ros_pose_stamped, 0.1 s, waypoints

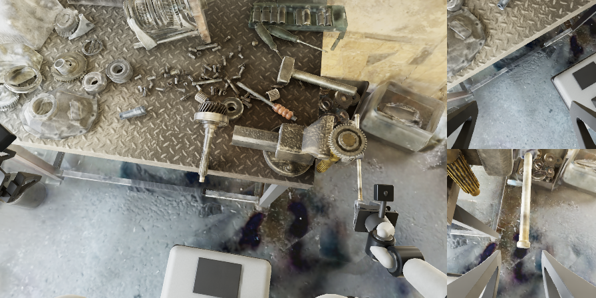R 355 -389 70, 66 5 -75, 9 -100 0, 39. L 270 465 289, 44 -25 -86, -51 -86 -1, 88. Camera 124 -19 1000, 34 5 -94, 15 -99 0
right_pose: {position: {x: 0.3555, y: -0.3890, z: 0.0698}, orientation: {x: -0.935, y: -0.041, z: -0.351, w: 0.013}}
right_gripper: {position: 0.0389}
left_pose: {position: {x: 0.2697, y: 0.4647, z: 0.2888}, orientation: {x: 0.931, y: -0.255, z: 0.254, w: 0.065}}
left_gripper: {position: 0.0880}

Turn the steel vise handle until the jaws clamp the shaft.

right_pose: {position: {x: 0.3653, y: -0.3875, z: 0.0548}, orientation: {x: -0.932, y: -0.031, z: -0.360, w: 0.011}}
right_gripper: {position: 0.0396}
left_pose: {position: {x: 0.2692, y: 0.4654, z: 0.2885}, orientation: {x: 0.929, y: -0.258, z: 0.255, w: 0.067}}
left_gripper: {position: 0.0900}
